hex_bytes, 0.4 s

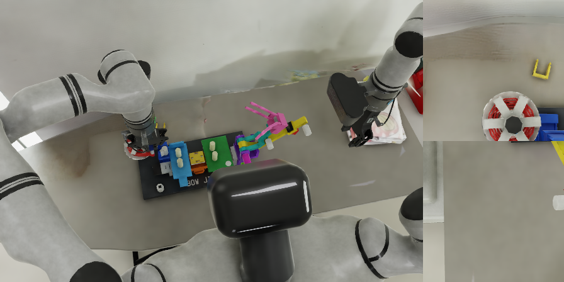R 326 737 415, 1 100 0, -22 0 98, 37. L -144 755 396, -4 99 17, 98 0 22, 13. Camera 870, 0 88 48, 100 0 0

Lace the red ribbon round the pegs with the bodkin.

8008008008008008006E58098C4807800800800FFF
